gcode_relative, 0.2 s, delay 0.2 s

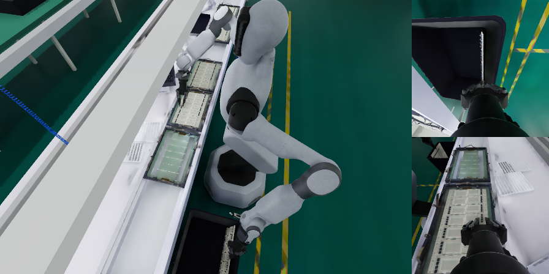R 417 -162 13, 0 50 -86, 100 0 0, 23. L -95 669 -90, 14 50 -86, -99 -1 -17, 2. Camera 22 701 1052, 13 -52 -84, -97 -24 0

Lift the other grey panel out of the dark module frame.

T2 G91 G1 X0.1 Y-0.4 Z0.3 A0.0 B0.0 C0.0 S0.0
